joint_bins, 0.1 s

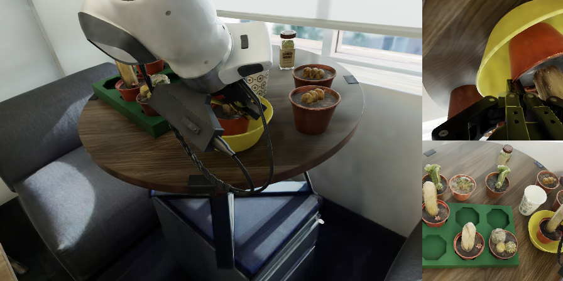R joints -40 13 13 -125 61 156 -73, 595 -259 83, 59 15 -80, 6 97 22, 4. Camera 229 -578 379, 52 62 -59, 71 -70 -11

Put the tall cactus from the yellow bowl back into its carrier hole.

128 124 127 129 122 124 134 1
